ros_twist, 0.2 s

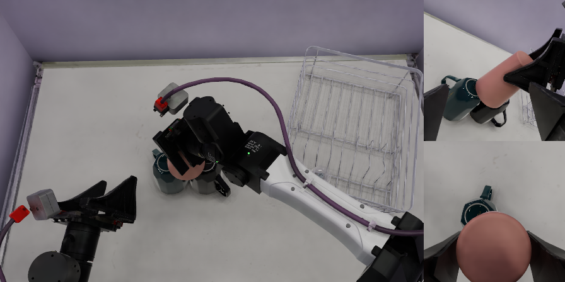R 384 113 214, 54 59 -60, 74 -68 0, 69. L 281 237 256, 99 -16 5, -15 -77 62, 88. Camera 34 55 929, 44 -1 -90, -3 -100 -1

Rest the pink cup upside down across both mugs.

right_twist: {linear: {x: 0.000, y: 0.000, z: 0.000}, angular: {x: 0.00, y: 0.00, z: 0.00}}
right_gripper: {position: 0.088}
left_twist: {linear: {x: 0.000, y: 0.000, z: 0.000}, angular: {x: 0.00, y: 0.00, z: 0.00}}
left_gripper: {position: 0.088}
